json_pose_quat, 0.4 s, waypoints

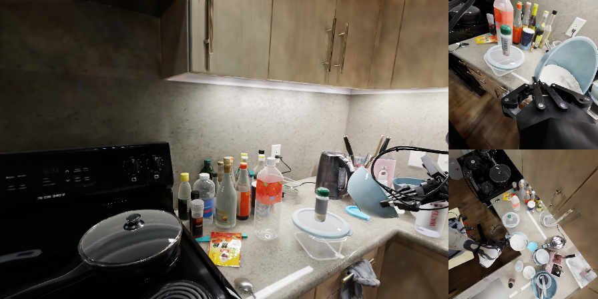R 567 -327 170, 75 41 -52, 57 -80 19, 4. Camera 172 475 490, 89 -42 -20, -42 -91 2
{"arm": {"position": [0.567, -0.327, 0.170], "rotation": [0.068, -0.816, -0.310, -0.483], "gripper": 0.004}}

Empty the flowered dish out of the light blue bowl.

{"arm": {"position": [0.566, -0.327, 0.159], "rotation": [0.019, -0.849, -0.342, -0.402], "gripper": 0.000}}
